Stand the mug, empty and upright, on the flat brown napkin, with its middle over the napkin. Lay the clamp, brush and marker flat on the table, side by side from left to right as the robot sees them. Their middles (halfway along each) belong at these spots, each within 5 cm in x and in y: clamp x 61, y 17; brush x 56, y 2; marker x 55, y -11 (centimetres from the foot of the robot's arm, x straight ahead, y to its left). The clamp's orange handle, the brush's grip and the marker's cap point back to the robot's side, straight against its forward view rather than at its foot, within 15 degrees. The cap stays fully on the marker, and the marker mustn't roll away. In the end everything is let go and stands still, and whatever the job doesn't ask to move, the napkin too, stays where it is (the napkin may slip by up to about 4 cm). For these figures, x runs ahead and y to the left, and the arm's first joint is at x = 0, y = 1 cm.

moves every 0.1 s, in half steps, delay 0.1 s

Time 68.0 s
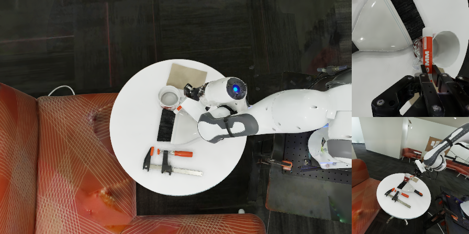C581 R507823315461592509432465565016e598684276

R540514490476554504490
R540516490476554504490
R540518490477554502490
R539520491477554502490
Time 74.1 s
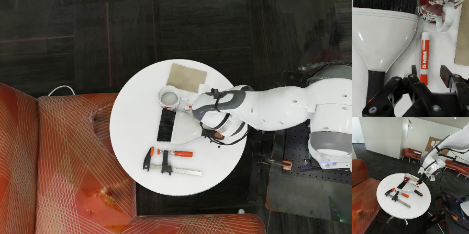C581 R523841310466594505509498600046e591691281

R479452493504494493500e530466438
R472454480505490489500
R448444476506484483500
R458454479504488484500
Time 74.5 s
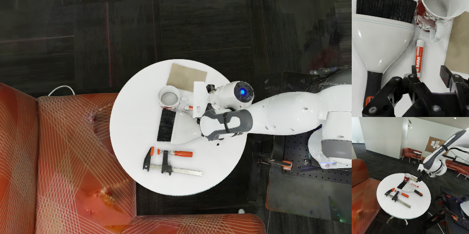C581 R519834312469595506502494600046e595686275

R443446488507482481500
R429438496510476476500
R406430505513470472500
R389424507513468472500
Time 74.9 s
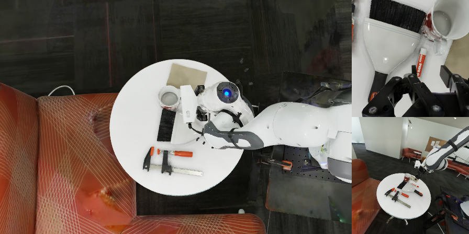C581 R512825309478597506489492599046e598684266

R388448511515468473500
R397478517517472475500
R410504520516476477500
R433520520515484481500
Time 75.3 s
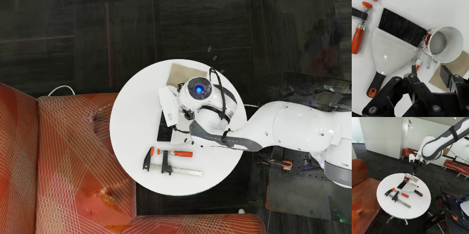C581 R499815308488599505471492595046e596685263

R449536520514488487500
R462542519511492490500
R471542517510494492500
R474538514508494494500
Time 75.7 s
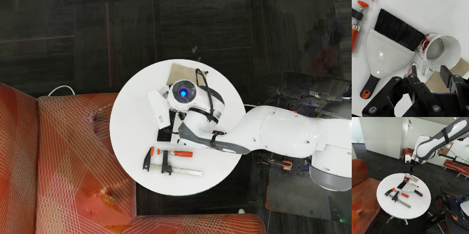C581 R495818309493599508466490594046e590690261

R473534508505494495500
R474530506505494497500
R472530503503494497500
R472530503503496497500
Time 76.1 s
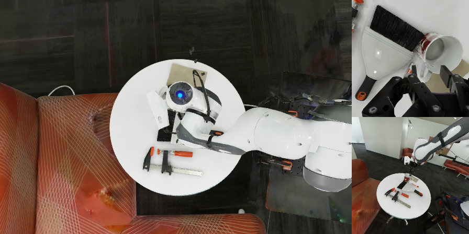C581 R494821310495599510465489593046e588693260

R472526503
R475522502
R477518500
R478514498
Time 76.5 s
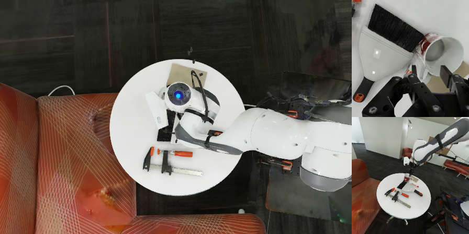C581 R493823311496599510464489593046e586695260

R480514499
R480514499
R483512502
R487510503
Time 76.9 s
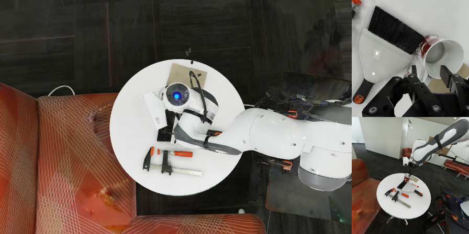C581 R492824310496599510464489592046e585696261

R493506502
hold
hold
R502496500
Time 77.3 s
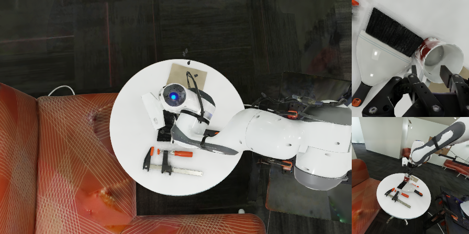C581 R490825311496599511463489592046e584697261

R504496499
R504496499
R504496499
R504496499
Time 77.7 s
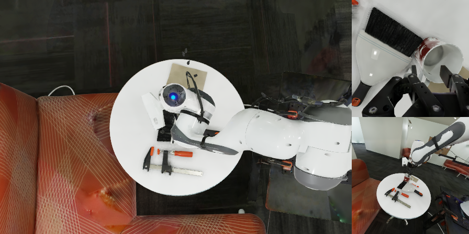C581 R490825311496599511462488592046e584698261

R503496497
R503496497
R503496497
R503496497
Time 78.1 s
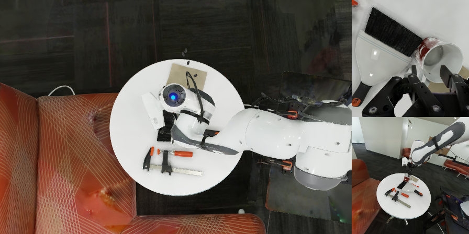C581 R490825311496599511463488592046e584697261

R503496497
R504498499
R504500499
R504500499
